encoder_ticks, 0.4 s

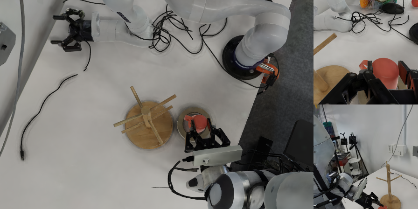R joints -16 22 17 -145 -118 119 -8, 499 -147 124, 50 -73 -46, -85 -50 -13, 46. Camera 573 24 1252, 6 -15 -99, -92 -40 0
1864,2299,2238,398,709,3406,1955,46

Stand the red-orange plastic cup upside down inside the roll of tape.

1889,2387,2217,435,678,3349,1996,6
